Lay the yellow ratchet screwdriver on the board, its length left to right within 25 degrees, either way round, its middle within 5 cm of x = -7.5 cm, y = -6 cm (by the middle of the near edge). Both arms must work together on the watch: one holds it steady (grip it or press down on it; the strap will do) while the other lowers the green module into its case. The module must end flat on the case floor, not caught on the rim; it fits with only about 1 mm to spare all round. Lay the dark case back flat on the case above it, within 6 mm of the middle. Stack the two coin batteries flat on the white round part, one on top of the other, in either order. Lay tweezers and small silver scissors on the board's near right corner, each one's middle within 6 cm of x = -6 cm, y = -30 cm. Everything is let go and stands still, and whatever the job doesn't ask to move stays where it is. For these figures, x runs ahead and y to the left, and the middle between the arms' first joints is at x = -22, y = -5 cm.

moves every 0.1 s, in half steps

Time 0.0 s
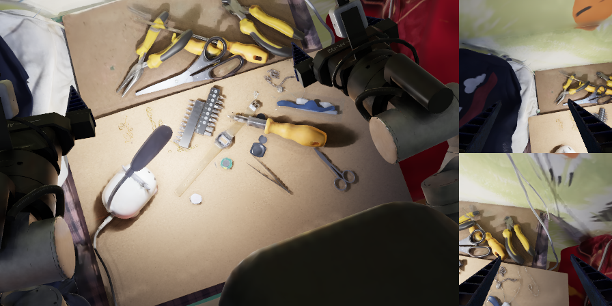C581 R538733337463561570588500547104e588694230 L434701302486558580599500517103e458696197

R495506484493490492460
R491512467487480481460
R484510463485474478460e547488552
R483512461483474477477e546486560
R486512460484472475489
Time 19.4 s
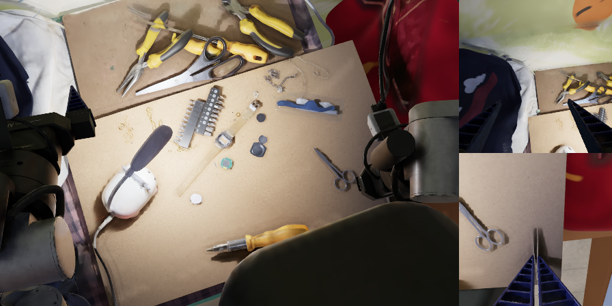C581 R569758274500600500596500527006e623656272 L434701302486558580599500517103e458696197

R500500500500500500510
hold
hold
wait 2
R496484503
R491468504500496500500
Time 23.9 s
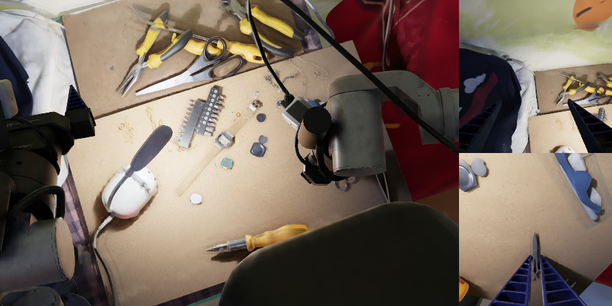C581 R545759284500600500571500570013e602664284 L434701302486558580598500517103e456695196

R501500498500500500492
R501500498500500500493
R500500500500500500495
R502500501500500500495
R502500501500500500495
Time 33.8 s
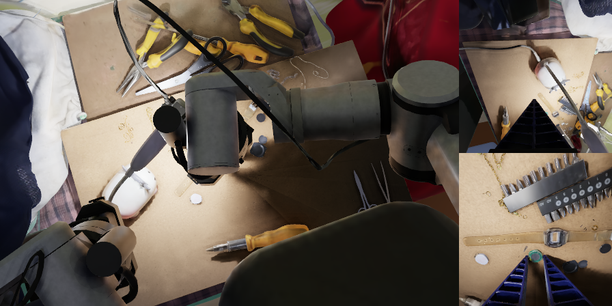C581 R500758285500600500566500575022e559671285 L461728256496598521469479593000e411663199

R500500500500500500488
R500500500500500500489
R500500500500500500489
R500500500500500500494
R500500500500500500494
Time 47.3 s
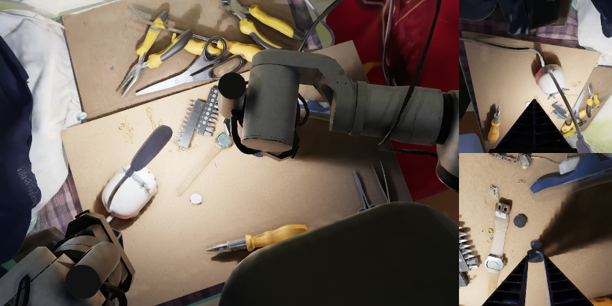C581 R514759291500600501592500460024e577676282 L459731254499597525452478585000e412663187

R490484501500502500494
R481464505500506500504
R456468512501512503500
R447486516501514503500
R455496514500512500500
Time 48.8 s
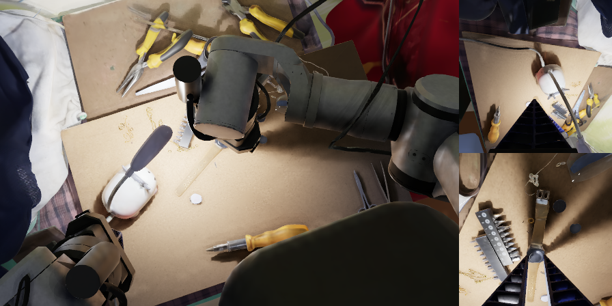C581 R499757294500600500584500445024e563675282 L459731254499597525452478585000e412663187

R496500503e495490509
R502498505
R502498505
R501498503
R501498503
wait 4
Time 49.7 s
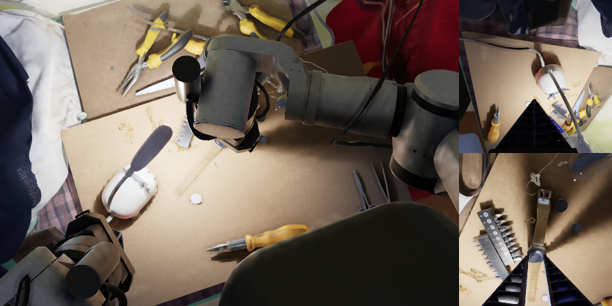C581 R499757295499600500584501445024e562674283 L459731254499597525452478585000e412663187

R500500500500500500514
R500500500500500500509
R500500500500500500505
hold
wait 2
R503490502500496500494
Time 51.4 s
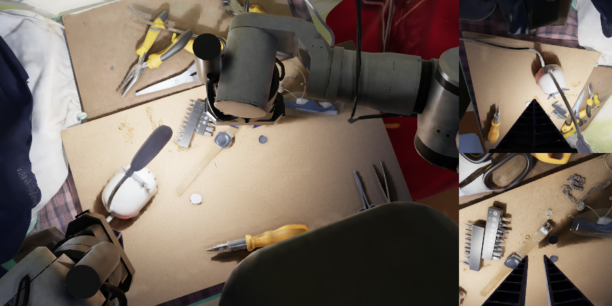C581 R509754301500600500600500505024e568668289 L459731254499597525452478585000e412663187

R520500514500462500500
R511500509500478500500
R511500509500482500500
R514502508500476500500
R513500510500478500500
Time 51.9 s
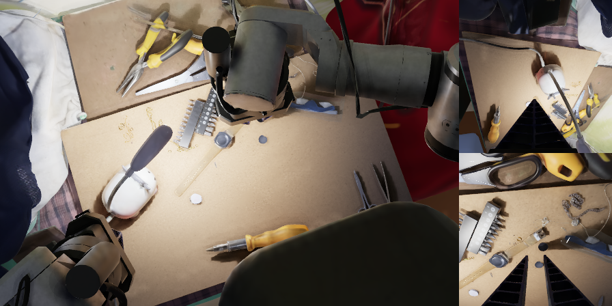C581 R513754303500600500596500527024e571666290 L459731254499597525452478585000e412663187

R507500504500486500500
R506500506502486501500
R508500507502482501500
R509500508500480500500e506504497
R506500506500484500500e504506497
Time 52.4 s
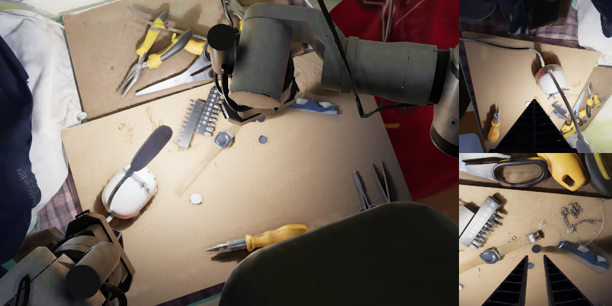C581 R515754305500600500590500543024e572666291 L459731254499597525452478585000e412663187

R502502501499494502500
hold
hold
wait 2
R500508500
R501514498
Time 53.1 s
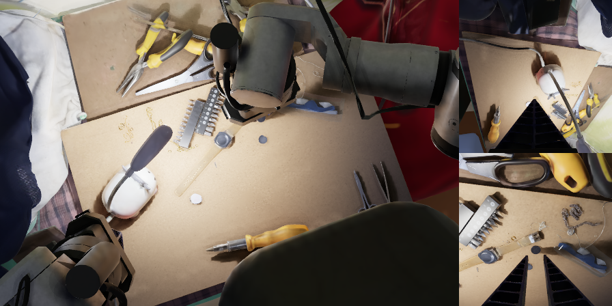C581 R515755305499600500590501544024e572666290 L459731254499597525452478585000e412663187

R501516498
R501514498
R503514499
R503516499
R502516497
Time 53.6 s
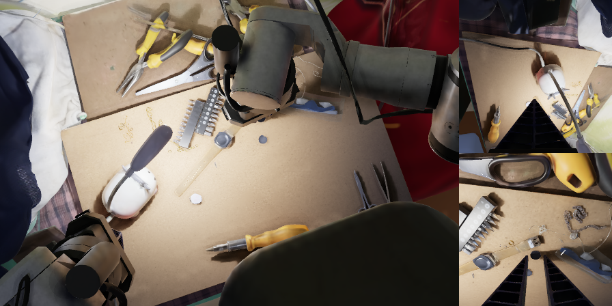C581 R515758305499600500590501544024e572668289 L459731254499597525452478585000e412663187

R502510497
R501504498
hold
hold
R500502500501500498494
R500502500501500498494
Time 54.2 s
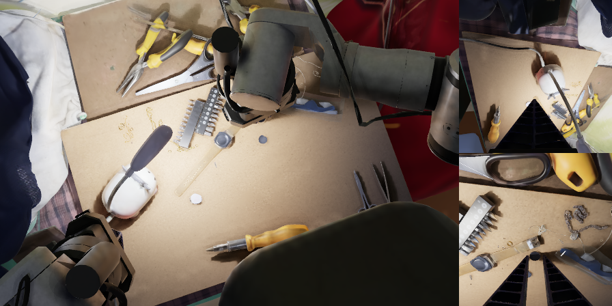C581 R516759305500600500590500544021e572668289 L459731254499597525452478585000e412663187

R498502499500500500488
R499502497500500500489
R499502497500500500491
R501502498500498500492
R501502498498498499495
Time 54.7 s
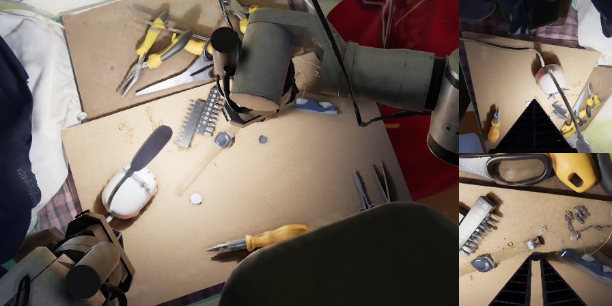C581 R515759305499600500590500545014e572668289 L459731254499597525452478585000e412663187

R501502498498500499495
R497482494500502500504
R492464486500504500500
R474470469500512500500
R457486455502520501500
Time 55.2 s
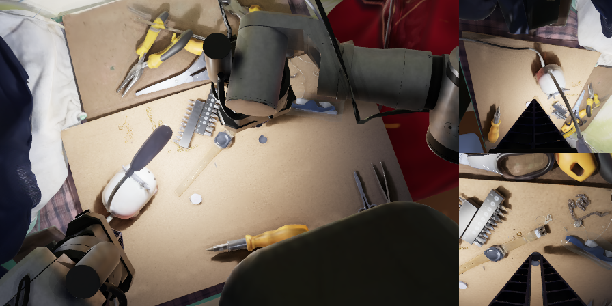C581 R514755302500600500592500540014e571667289 L459731254499597525452478585000e412663187

R453496448502520501500
R460500445500520500500
R458502444498520499500
R458500444498520499500
R460500445500522500500
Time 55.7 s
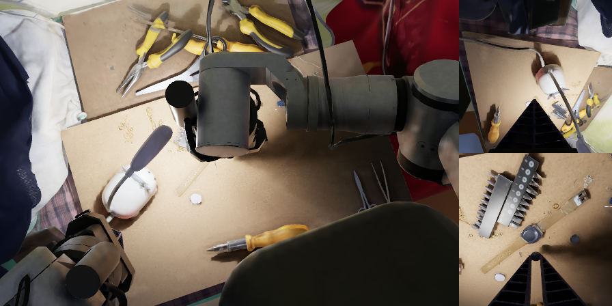C581 R502754288500600500598500520015e563671285 L459731254499597525452478585000e412663187

R458502444500522500500
R457500442500520500500
R476500468501512498500
R482502474500510500500
R481502473501512498500
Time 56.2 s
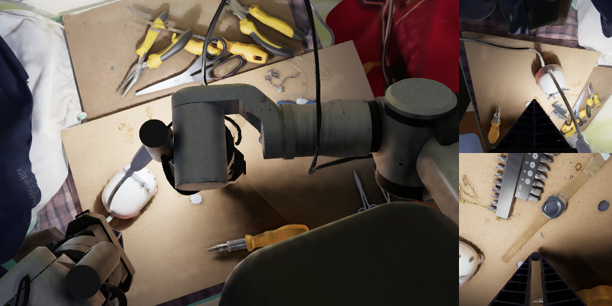C581 R493754277499600501600501504015e556674280 L459731254499597525452478585000e412663187

R477502467498510499500e475494495
R481502476500510500500e480490503
R485500487503508499500
R489498487
R494504494500504500500
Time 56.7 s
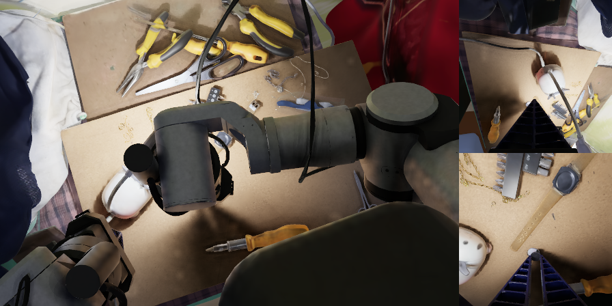C581 R488754270500600500600500496015e551674279 L459731254499597525452478585000e412663187

R497510498
R496512495e491492504
R497512494501502498500e490490506
R497510501
R497508498
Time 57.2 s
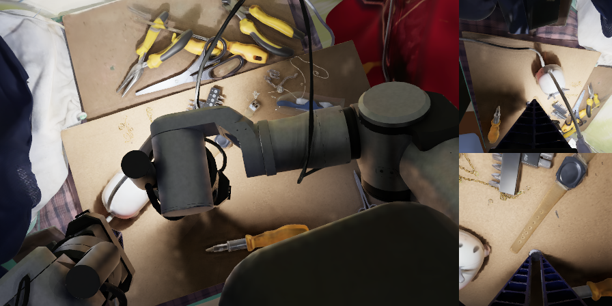C581 R487757269500600500600500494015e550673279 L459731254499597525452478585000e412663187

R497504501
hold
hold
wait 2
R499482502
R500464500
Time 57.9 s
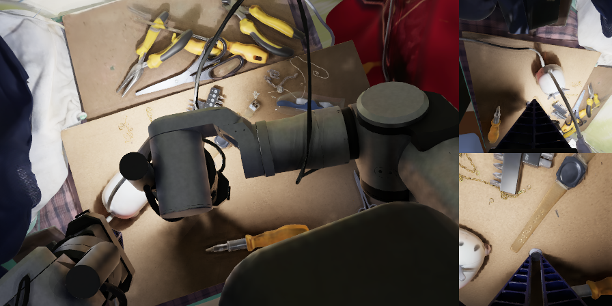C581 R487756269501600500600499495015e549672279 L459731254499597525452478585000e412663187

R499458502
R498464503
R499480502
R499492502e501490510
Re501490510
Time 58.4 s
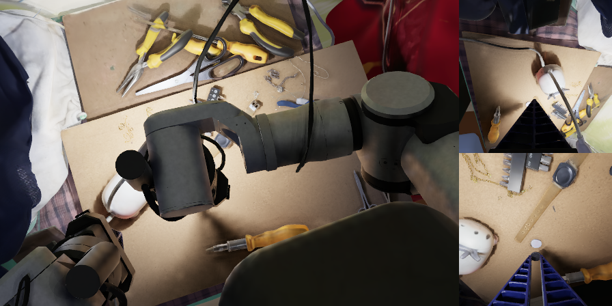C581 R487750269500600500600500495015e550670281 L459731254499597525452478585000e412663187

hold
hold
hold
R500512500
R501522498
R502524497
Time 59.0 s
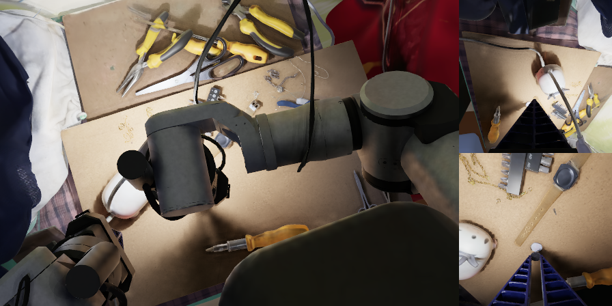C581 R487752269500600500600500494015e550670281 L459731254499597525452478585000e412663187

R502518497
R502516497
R502516497
R499514497e497492505
R499514497e496490507
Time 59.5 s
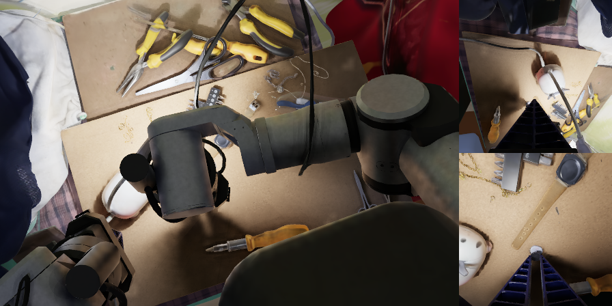C581 R487756268500600500600500495015e549671281 L459731254499597525452478585000e412663187

R503514504
R503508502
hold
hold
hold
R500502500500502500514
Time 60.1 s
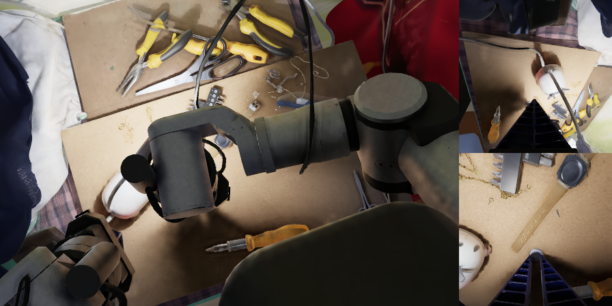C581 R487757269500600500600500494016e549670281 L459731254499597525452478585000e412663187

R500502500500502500510
R500502500500500500505
hold
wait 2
R512488511
R525474521
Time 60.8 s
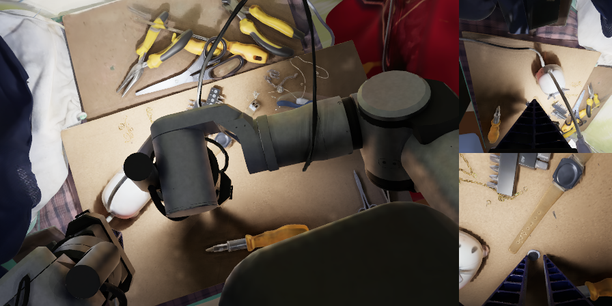C581 R489756270500600500600500494024e551670282 L459731254499597525452478585000e412663187

R538480538
R543490545
R552498550
R551498547
R551498547
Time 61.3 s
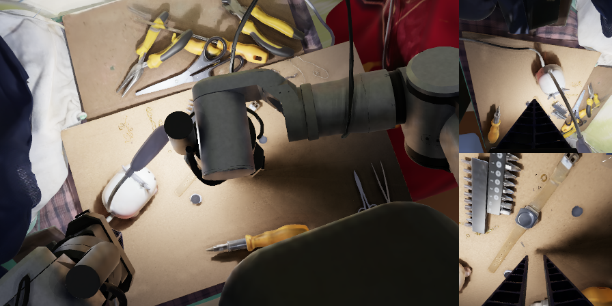C581 R502755282501600500600500494024e563667288 L459731254499597525452478585000e412663187

R548498545
R530498528
R524496523
R524496523
R526498526
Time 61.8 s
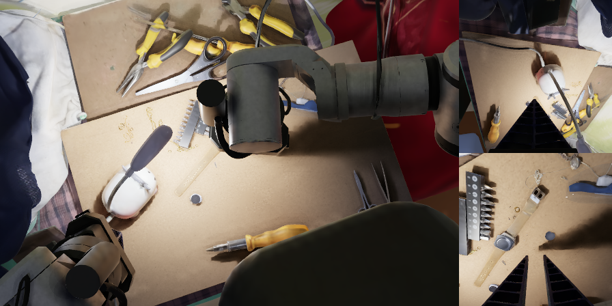C581 R511755290501600500600499494024e572665291 L459731254499597525452478585000e412663187

R519498520
R514498515
R511498513e515504497
R508498507e512506495
R508498507
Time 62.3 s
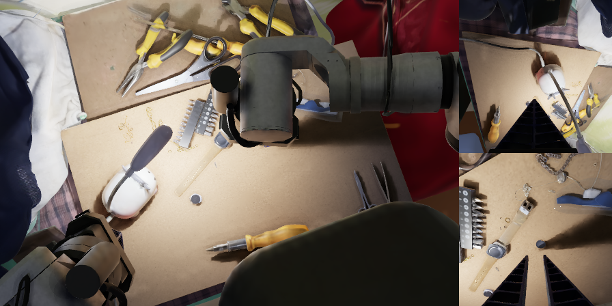C581 R514755293500600500600500494024e575665291 L459731254499597525452478585000e412663187

R507498508
R508498511
R508498511
R508498509
R504498505
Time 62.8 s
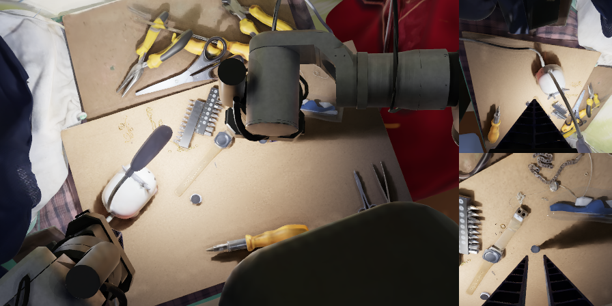C581 R516755295501600500600500494024e577665291 L459731254499597525452478585000e412663187

hold
R497498501
R497498501
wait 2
R500506500
R500512500
R500516500
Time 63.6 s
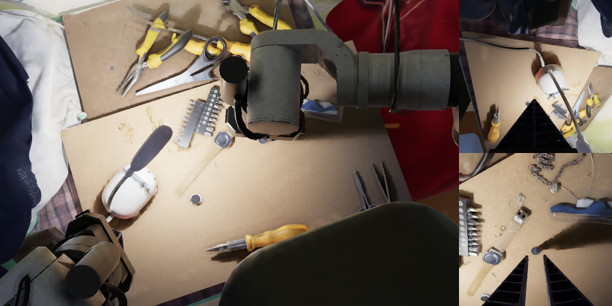C581 R516755295500600500600500494024e577665291 L459731254499597525452478585000e412663187

R501514498
R502514497
R501516498
R501514498
R503508499
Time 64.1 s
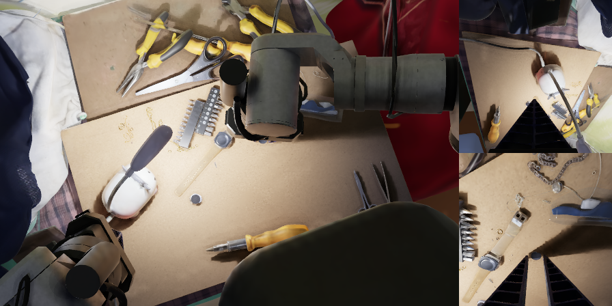C581 R516759295500600500600500494024e576666290 L459731254499597525452478585000e412663187

R501504498
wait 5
R501502498500500500494
R501502498500500500494
R501502498500500500488
R501502498500500500489
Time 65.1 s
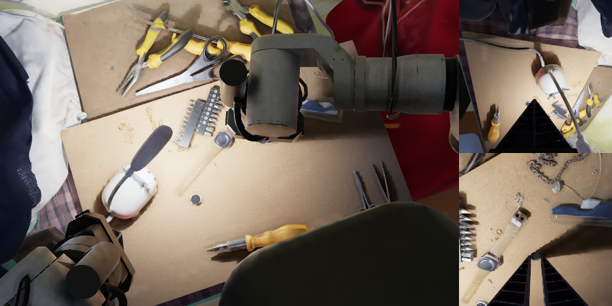C581 R516759295500600500600500494015e576667290 L459731254499597525452478585000e412663187

R501500498500500500491
R500500500500500500492
R500500500500500500495
R500500500500500500495
R494480494500500500504
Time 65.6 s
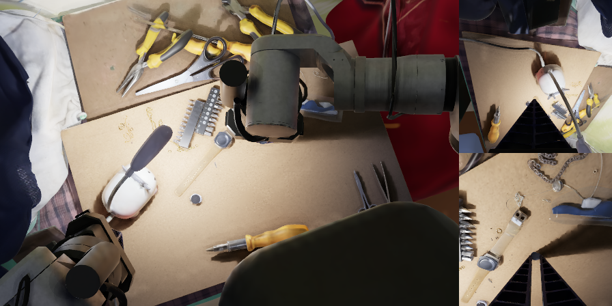C581 R516758295500600500600500494014e576667290 L459731254499597525452478585000e412663187

R486462488
R463468472
R446486461
R441496451
R466498474
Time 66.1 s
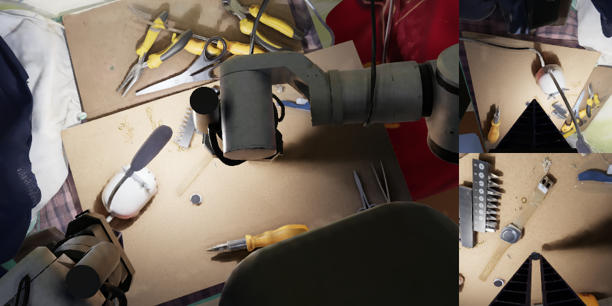C581 R507754286499600500600501494014e569667289 L459731254499597525452478585000e412663187

R466498474
R456498464
R442498449
R466498474e467514481
R470498476e470512483
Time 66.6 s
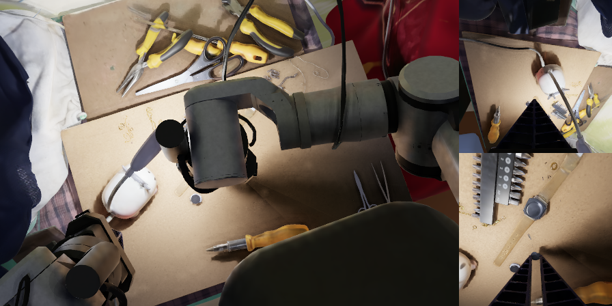C581 R497754278500600500600500494014e560670286 L459731254499597525452478585000e412663187

R467498472
R464498470
R474498481
R479498484
R482498487
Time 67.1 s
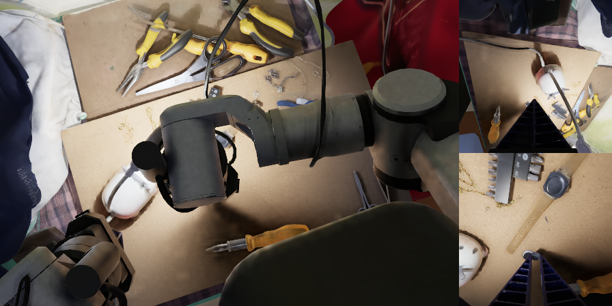C581 R490754271500600500600500494014e553671282 L459731254499597525452478585000e412663187

R486504492
R491506495
R491508495e487490502
R491508495e486490504
R490506497
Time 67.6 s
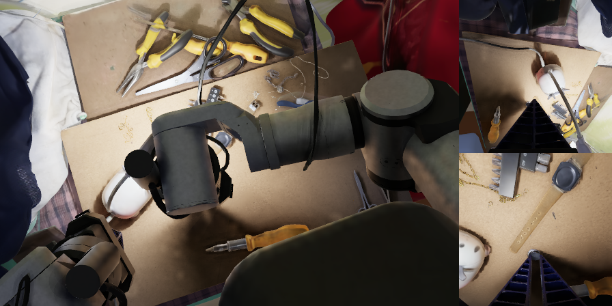C581 R488756270500600500600500494014e550670282 L459731254499597525452478585000e412663187

R491506495
R495502497
hold
hold
hold
R497498501500500500514
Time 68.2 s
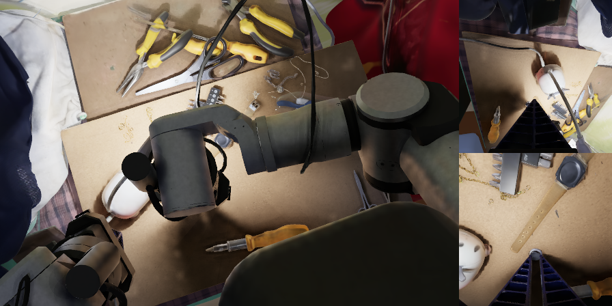C581 R487757269500600500600500494015e549670281 L459731254499597525452478585000e412663187

R497500501500500500510
R498500499500500500506
hold
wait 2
R502480501
R503462502
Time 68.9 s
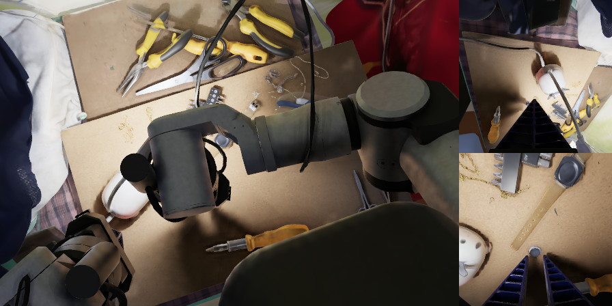C581 R488754269500600500600500494024e550669282 L459731254499597525452478585000e412663187

R518440508500500500516
R534428512500500500516
R549426519501500503509
R556428518
R555436517
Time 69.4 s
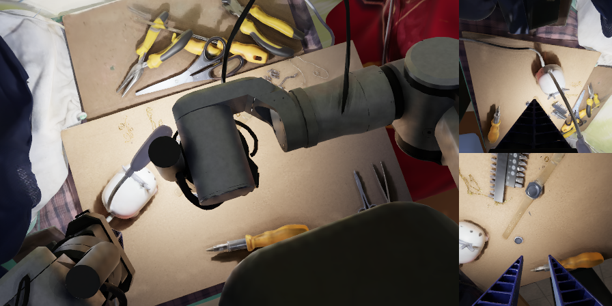C581 R499737272500600500600500494039e560664290 L459731254499597525452478585000e412663187

R548444513e543458533
R533460511e530458528
R522474510
R511490501
R503496502
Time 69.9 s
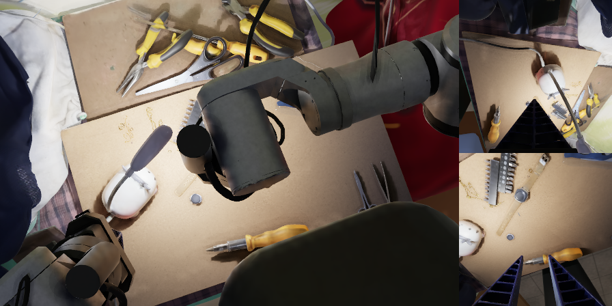C581 R505730274500600500600500495039e567658295 L459731254499597525452478585000e412663187

hold
hold
hold
hold
hold
